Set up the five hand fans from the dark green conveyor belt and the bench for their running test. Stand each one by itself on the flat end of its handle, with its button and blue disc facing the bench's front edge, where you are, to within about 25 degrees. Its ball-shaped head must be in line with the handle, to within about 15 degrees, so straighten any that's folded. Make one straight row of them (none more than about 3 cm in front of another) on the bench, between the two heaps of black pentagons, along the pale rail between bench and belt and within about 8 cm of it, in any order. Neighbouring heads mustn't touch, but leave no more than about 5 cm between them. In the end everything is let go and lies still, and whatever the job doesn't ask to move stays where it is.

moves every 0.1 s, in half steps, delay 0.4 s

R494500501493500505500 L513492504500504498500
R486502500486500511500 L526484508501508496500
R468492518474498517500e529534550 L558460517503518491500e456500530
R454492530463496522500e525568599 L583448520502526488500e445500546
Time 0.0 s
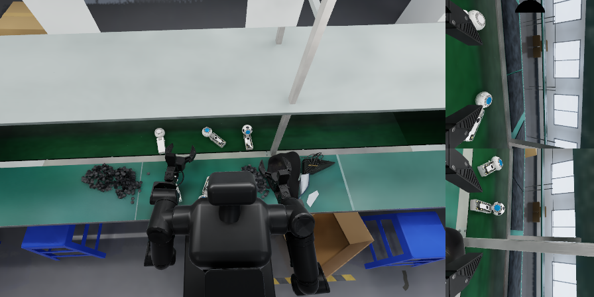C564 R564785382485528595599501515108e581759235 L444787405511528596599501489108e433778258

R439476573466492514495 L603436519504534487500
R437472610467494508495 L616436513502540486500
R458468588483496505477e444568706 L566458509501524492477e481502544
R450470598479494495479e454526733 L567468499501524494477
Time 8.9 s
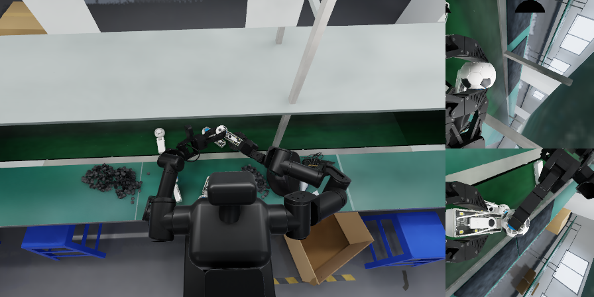C564 R511788412438539568553457573049e620743320 L500778419582515555554448433052e426777303

R511524514513494514490 L515490491485518474490e495484533
R513522514505498507490 L518488489491514483490e495490521
R510520512 L520488484499510492490
R512514510499504494490 L520482484501508494490
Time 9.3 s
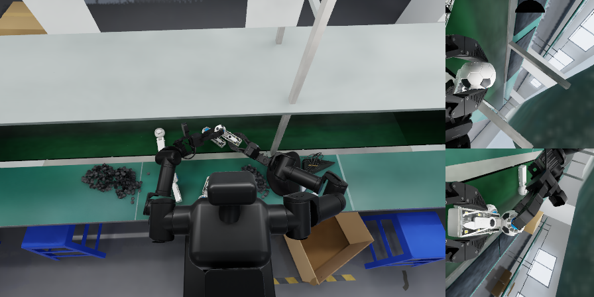C564 R511789413426518564552457573049e618747316 L498780421589506545537432436052e426775309

R512514510499504496490 L520480484501506494490
R512514510 L519480483501506492490
R512514508 L519480483501508492490
R512512510499504494490 L520480484501508492490
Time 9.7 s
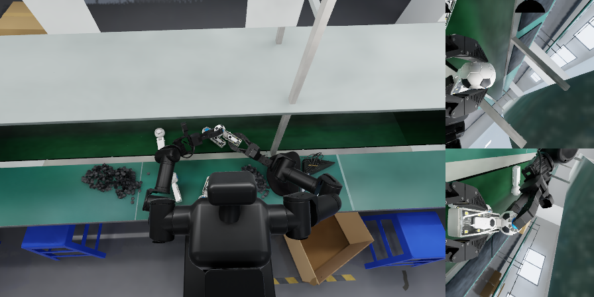C564 R511790414423513563553457573049e615751316 L498781421591504542532428438052e425773312

R512512510499504496490 L520478484501508494490
R510512510 L520480484501506494490
R512514510 L520480484501506494490
R510514509497504496490 L519480483501506494490
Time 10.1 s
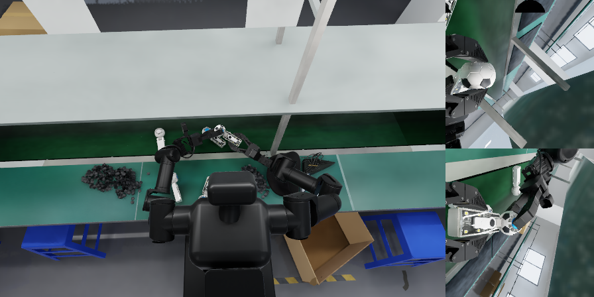C564 R511790414423513563553457573049e615751316 L498781421591504542532428438052e425773312

R510514509497504496490 L519480483501506492490
R510512509 L519480483501508492490
R512512510 L520478484501508492490
R512510510 L520478484501508492490
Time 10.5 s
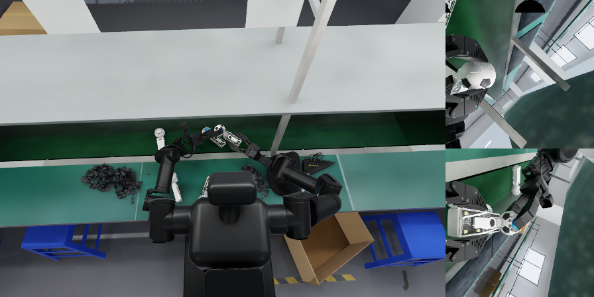C564 R511790414423513563553457573049e615751316 L498781421590505542533428438052e425773312

R512510510 L520478484501508494490
R512512510 L520478484501506494490
R512512510 L519480483501506492490
R510512509 L519480483501508492490
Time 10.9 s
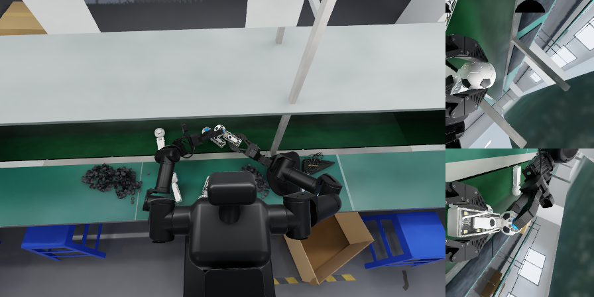C564 R511790414423513563553457573049e615751316 L498781421591504542532428438052e425773312

R510512509 L520478484501508492490
R512510510 L520478484503508493490
R510510510 L520478484503506493490
R510512509 L519480483501506492490
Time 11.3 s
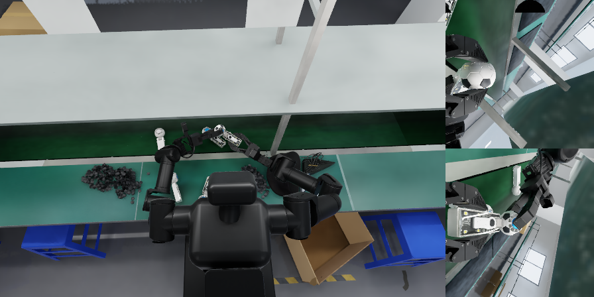C564 R511790414423513563553458573049e616751316 L498781421590505542532428439052e425773312

R510512509499502496530 L519478483501506492490
R510510510499502496530 L520478484501508492490
R510510510499504496527 L516480487501506494490
R509508507499504496512 L496494503
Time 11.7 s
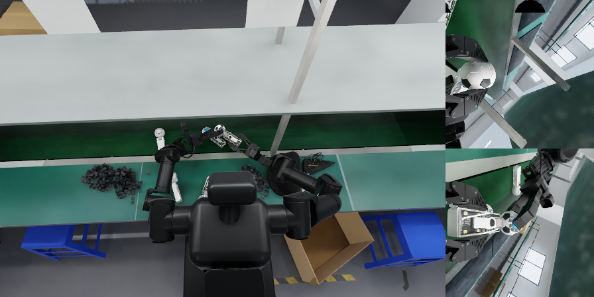C564 R511791414423513563553458573050e615751316 L498781421591504542532428438052e426773312

R507504503 L496494501
R504502501
R504502501
hold
